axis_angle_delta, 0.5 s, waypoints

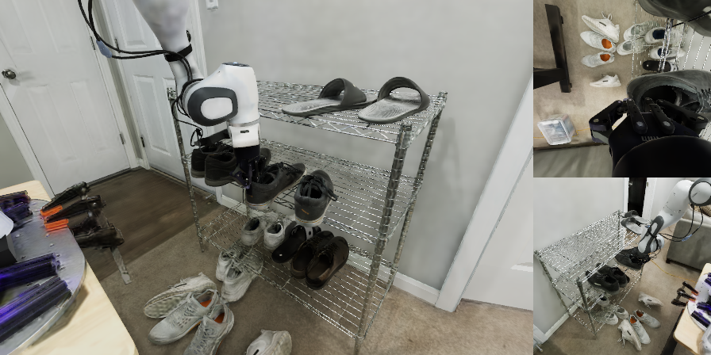R 561 -68 -78, 6 0 -100, 99 10 6, 19. Camera 118 -570 316, 63 62 -47, 69 -72 -3

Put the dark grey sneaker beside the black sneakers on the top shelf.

position: -0.1 0.0 0.1; rotation: 0.04 0.88 -0.47 0.4; gripper: 0.0
